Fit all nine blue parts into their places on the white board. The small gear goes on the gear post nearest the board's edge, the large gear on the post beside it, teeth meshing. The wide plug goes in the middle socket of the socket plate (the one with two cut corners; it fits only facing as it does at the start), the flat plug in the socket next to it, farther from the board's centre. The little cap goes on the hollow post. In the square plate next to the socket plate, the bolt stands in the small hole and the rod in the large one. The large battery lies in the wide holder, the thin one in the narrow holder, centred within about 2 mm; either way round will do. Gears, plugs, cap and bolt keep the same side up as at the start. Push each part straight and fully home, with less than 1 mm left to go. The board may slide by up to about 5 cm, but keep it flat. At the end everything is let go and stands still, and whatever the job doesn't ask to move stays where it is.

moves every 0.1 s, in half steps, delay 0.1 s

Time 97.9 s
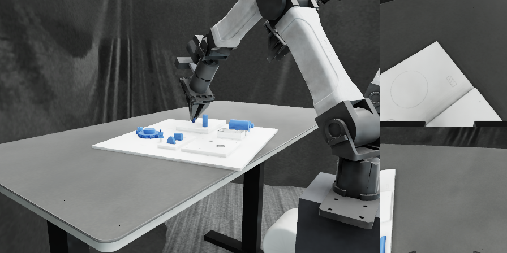C513 R571501520441568544558498581073 L501546489469576557588500548010

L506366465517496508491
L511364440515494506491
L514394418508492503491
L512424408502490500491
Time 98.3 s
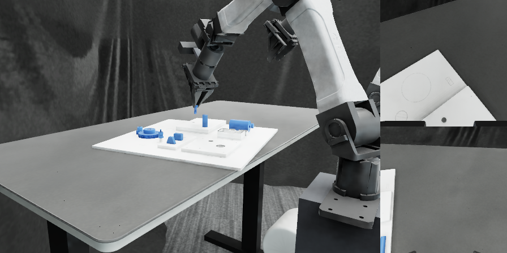C513 R571501520441568544558498581073 L504534485466571561588500548010

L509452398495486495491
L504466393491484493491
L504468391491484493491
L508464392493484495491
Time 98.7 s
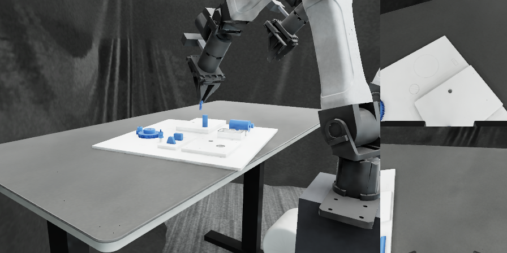C513 R571501520441568544558498581073 L507530473466574558587500550010

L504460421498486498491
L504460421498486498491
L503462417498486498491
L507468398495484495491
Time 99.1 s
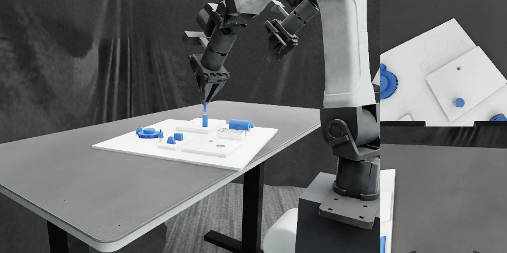C513 R571501520441568544558498581073 L509530460467579552584500554010

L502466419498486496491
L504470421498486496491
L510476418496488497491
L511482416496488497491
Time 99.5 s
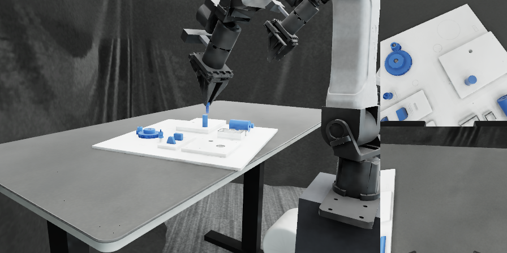C513 R571501520441568544558498581073 L511529448466582547581500558010

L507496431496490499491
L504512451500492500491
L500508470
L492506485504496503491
